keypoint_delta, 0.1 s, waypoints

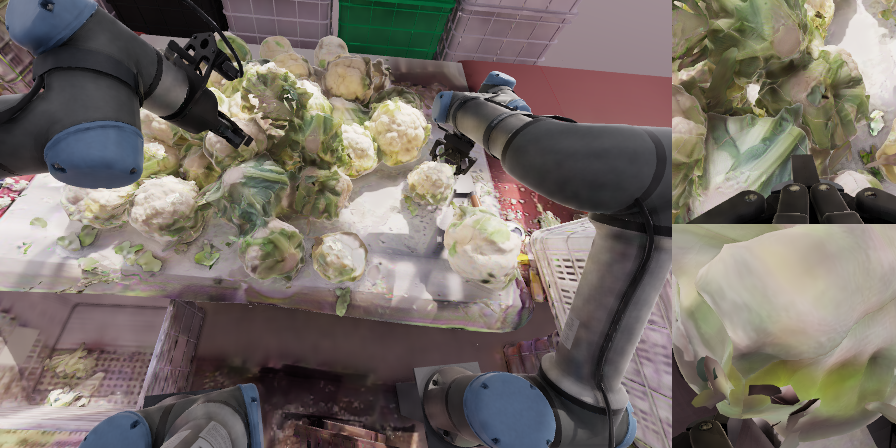R 397 735 622, -22 94 -27, -77 0 64, 70. L -158 413 420, 37 85 37, 71 0 -70, 0. Camera 757, 4 87 49, 100 -5 0

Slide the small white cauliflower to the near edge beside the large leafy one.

R474500473498500501499500502 L500500500503500497497500503
